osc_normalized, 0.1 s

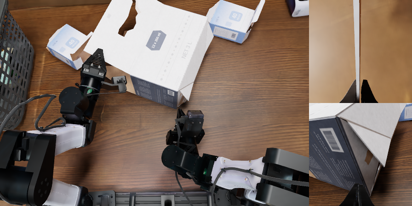R 240 -70 101, 96 6 -28, -2 -96 -28, 0. L 418 151 202, 96 -27 5, 14 33 -93, 2. Camera 9 -30 870, 33 4 -94, -7 -99 -7

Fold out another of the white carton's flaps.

[0.002, -0.001, 0.005, 0.005, -0.003, 0.000, 1.00, 0.000, 0.000, 0.000, 0.000, 0.000, 0.000, 1.00]
